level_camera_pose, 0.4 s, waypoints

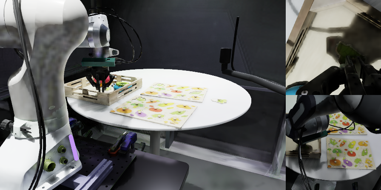R -196 348 1023, -2 100 -1, -100 -2 -1, 12. Camera 371, 0 33 94, 100 0 0
R451587506498600499400498499012

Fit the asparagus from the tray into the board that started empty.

R459569506498600498403499522000
